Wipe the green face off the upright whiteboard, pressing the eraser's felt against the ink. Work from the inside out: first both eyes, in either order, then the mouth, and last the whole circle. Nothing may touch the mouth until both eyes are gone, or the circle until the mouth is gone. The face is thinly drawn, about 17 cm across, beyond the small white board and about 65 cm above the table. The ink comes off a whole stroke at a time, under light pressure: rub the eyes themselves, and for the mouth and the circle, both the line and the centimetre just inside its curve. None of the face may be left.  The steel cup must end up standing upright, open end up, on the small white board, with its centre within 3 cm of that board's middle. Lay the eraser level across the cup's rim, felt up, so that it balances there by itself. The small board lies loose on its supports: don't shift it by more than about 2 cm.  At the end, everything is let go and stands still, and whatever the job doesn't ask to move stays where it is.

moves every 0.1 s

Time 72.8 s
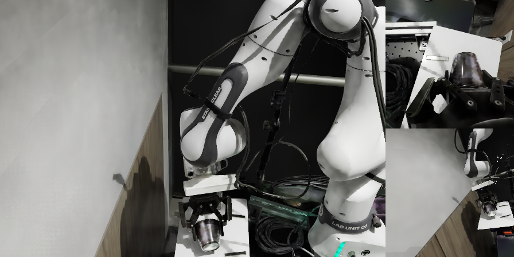C536 R507721430510588453402501482071e570568449

R517468516528509501490
R519466520534511501490
R516470521538512500490
R513474522540512500490
R508481522540512499490
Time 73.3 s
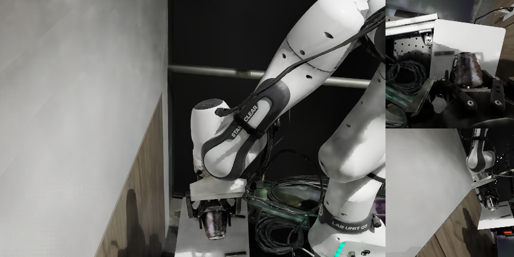C536 R512712434507599485400506495071e585564421

R504488521539512499490
R500492519538512499490
R496494519537513499490
R494494518536513499490
R491492516535513498490
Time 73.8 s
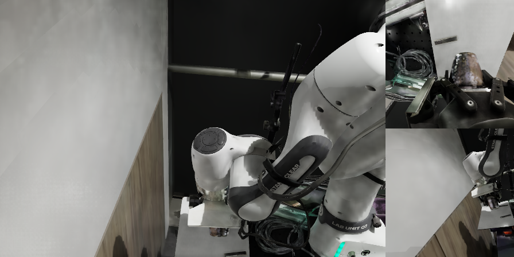C536 R515713438511596527401508513071e591570398

R489489514535513496490
R487488513535513495490e492552427
R485487511535512494490e488557430
R484488510535511494490
R483488509531509495490
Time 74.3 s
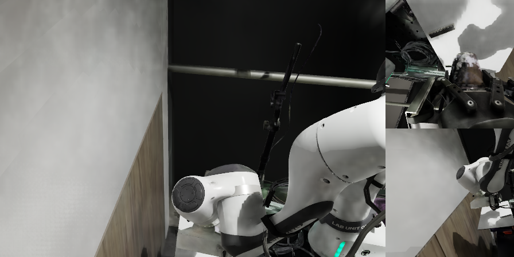C536 R516713442526578557406508532071e588585377

R482490507527507495490
R481492504520505497490
R481495501514503498490
R481505498509501500490
R483514495505500501490
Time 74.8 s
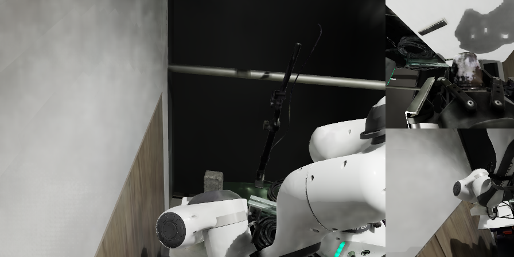C536 R515714445534564569408506539071e583598367

R484517493503499502490
R483517492502499502490e489518491
R481511491501498503490
R479506491501498504490
R479501491501497504490
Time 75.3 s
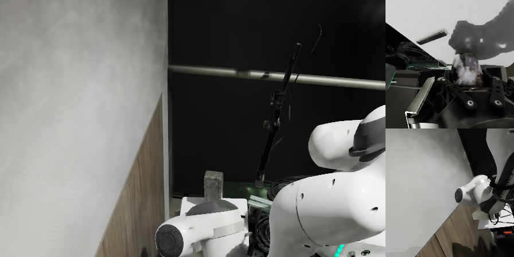C536 R516719445536561570409507541071e579602365

R479500491500497504490
R480499490500497504490
R480499490499497504490
R483499491499498503490
R489499495
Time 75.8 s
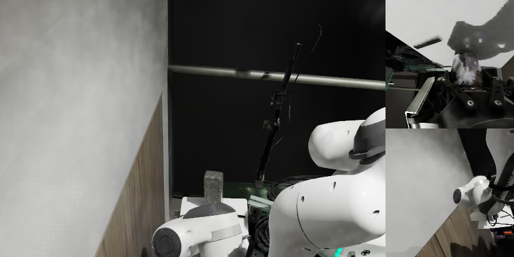C536 R512719443533563571408505539071e579603364

R494499499
R498499502
R500499502
R501499502
hold
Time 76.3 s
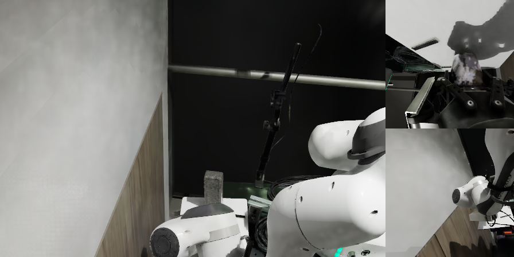C536 R511719443532563571408504539071e579603364

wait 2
R501502500
R501504500
R501506500
R501508500
R501510500
R501511500
R501512499
R501512498
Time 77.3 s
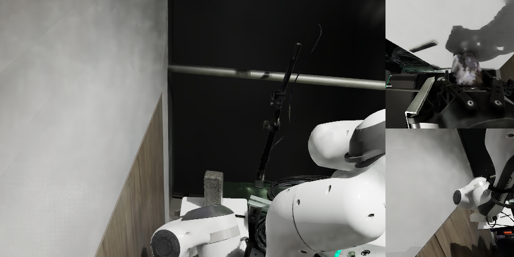C536 R511721444532563571408504538071e578604364

R501512497
R500512497
R501514497
R500500500
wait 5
R500501499500500500517
R500501499500500500517
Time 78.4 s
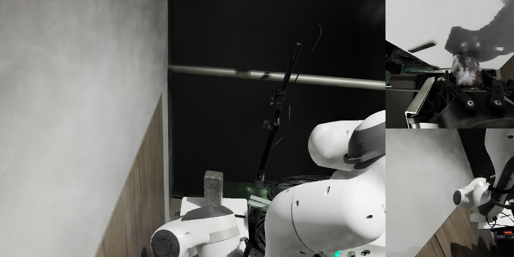C536 R511721444532563571408504539074e577605364

R500501499500500500517
R500501499500500500510
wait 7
R498495494
R495490488
R493483481
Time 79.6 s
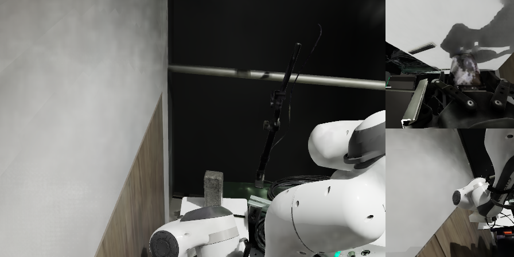C536 R510721442531563571408503538088e578604364

R492477477
R494476480499500500500
R497478485497500500500
R501478491491500501500
R505476494485499502500
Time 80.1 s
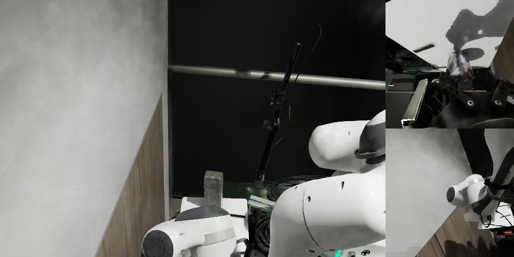C536 R505715437529566570407501537088e582601365

R508473498477498504500e520441540
R511474499470498506500e524429554
R515477501464497507500
R518482501462497507500
R521487504460497506500
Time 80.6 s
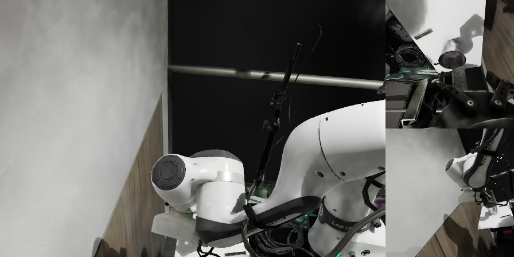C536 R502701440518586547406501533088e589584378

R522492506460497506500
R522496513460497506500
R521497519462497506500
R520499529463497506500
R519500536464497507500
